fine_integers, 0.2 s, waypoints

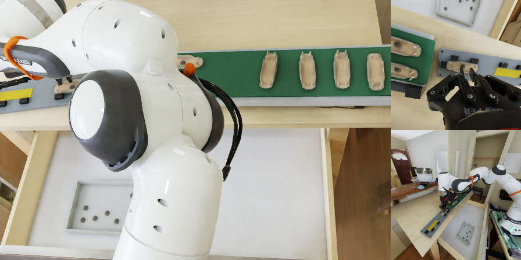R 672 159 53, 1 2 -100, 0 100 2, 22. Camera -48 -193 848, 52 6 -85, -17 -97 -17
67238,15900,5345,55,31292,373,2226

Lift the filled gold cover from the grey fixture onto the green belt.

67110,15291,5940,-7092,30635,-66,2212
